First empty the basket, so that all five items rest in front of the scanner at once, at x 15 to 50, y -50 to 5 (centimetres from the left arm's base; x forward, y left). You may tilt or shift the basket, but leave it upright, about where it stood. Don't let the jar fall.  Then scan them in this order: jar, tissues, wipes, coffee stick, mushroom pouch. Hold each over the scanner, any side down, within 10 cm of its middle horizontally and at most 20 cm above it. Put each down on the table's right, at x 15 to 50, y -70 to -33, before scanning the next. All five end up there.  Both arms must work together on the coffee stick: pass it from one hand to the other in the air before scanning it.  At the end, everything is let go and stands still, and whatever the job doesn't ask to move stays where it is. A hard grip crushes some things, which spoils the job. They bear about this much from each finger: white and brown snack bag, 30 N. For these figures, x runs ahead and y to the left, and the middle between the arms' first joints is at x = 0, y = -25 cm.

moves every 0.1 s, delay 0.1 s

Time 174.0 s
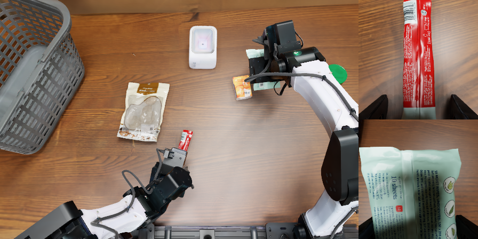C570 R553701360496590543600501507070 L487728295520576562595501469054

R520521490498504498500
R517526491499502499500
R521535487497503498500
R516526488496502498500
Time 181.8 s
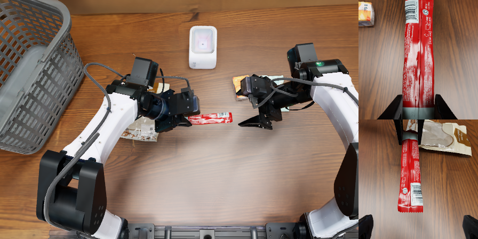C570 R529689325422562499500502600085 L497698321567574502505498400027

R491490499501496503500
R491490499501497503500
R491490500501498503500
R491491500500498503500
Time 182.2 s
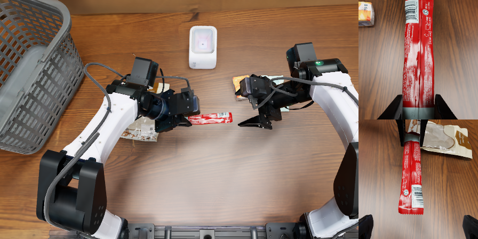C570 R528689325421561498498501600085 L497698321567574502505498400027

R493492500500498503500
R496494500
R498498499
hold
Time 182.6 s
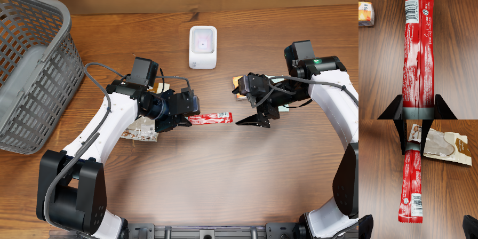C570 R526686325420559497497500600085 L497698321567574502505498400027

hold
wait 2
R497507499500501499495
R493513498500501499495
R488523494499502499490
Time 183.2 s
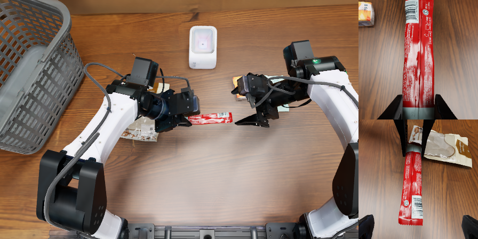C570 R525686326419559497496499600082 L497698321567574502505498400027

R487529490496503499490
R492522490495503499490
R493517492495504498490
R492515495497504498490
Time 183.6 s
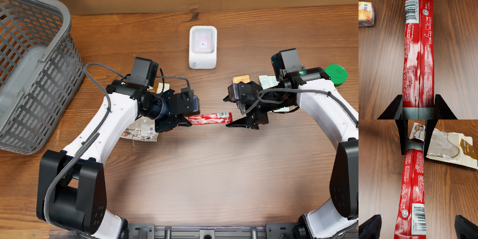C570 R520693325419558497495498600068 L497698321567574502505498400027

R491516493496503498490
R493515493496503497490
R498512495496503497491
R499512496497503497495
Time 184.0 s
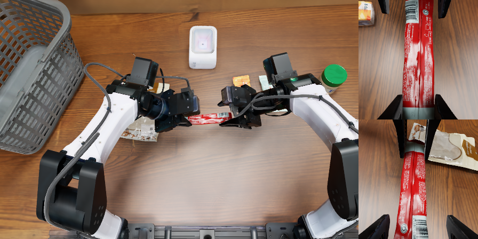C570 R516696324418558497496498600053 L497698321567575502505498400027

R499512497497503498500
R497513496497503497500
R496514496497502497500
R497515496497502497500
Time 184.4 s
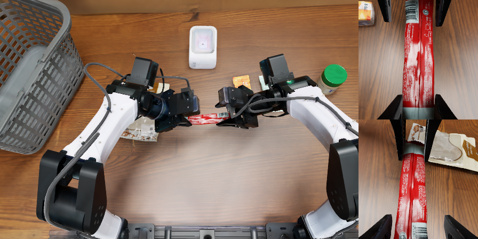C570 R515697324418558498496498600050 L497698321567575502505498400027

R500514496497503497500
R502512496497503497500
R503510497497503497500
R504509497497502498500
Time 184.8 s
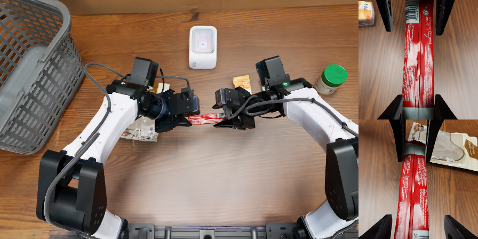C570 R513698324419558498496499600050 L497698321567575502505498400027

R504509497498502498500
R503509497498502498500
R503507498498502498500
R503504499
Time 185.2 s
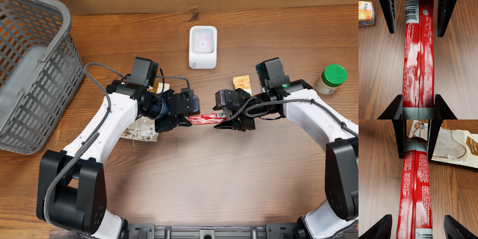C570 R514700323419559498497500600050 L497698321567575502505498400027

R502502500
hold
hold
hold
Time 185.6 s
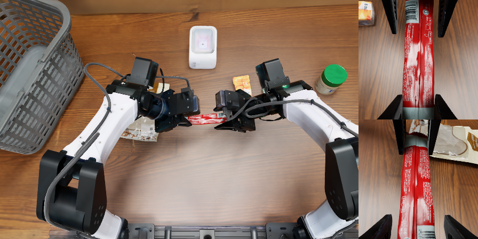C570 R514700323420560498498502600050 L497698321567575502505498400027

hold
R500500501501500500495
R500500501501500500495
R500500500500500500490
R500499500500500500490
R500499500500500500490
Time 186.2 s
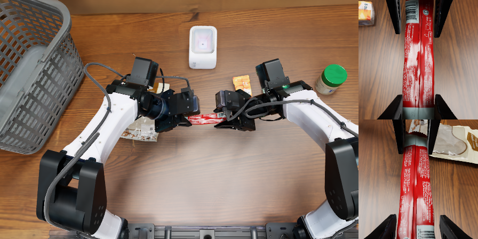C570 R514701323420560498498501600039 L497698321567575502505498400027

R500499500500500500490
R500499500500500500490
R500499500500500500490
R500499500500500500490
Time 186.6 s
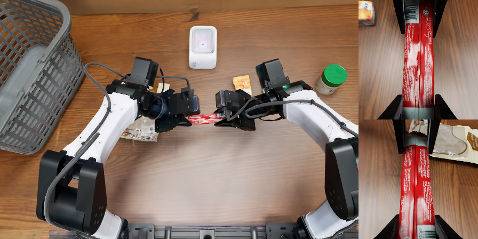C570 R514701323420560498498501600031 L497698321567575502506498400027

R500499500501500500495
R500499500500500500495
R500499500500500500495
R500499500501500500505
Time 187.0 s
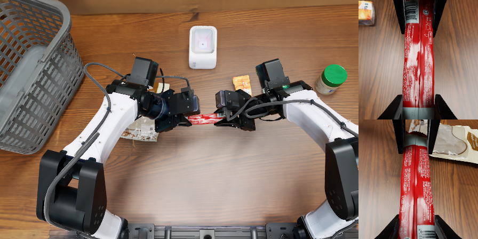C570 R514701323420560498499501600030 L497698321567575502506498400027

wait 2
L500500499500501500525
L500500499500500500525
L500500500500500500514
hold
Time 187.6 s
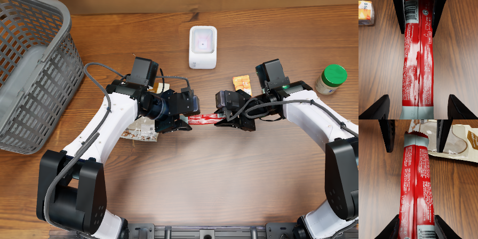C570 R514701323420560498499502600030 L497698321566575502505498400051

R500498501
R499498501
R499498501
R500498500
L493493500
L486486499
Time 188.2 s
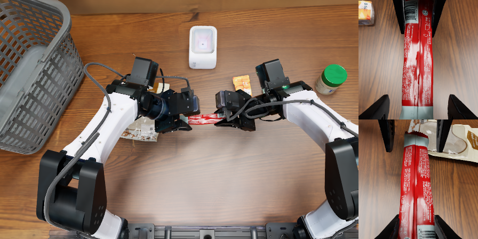C570 R514701323420560498499501600030 L497698320566575501505497400051

L477475501503500500500
L472467503506500500500
L479469504508501499500
R506499507 L475474500514501503500
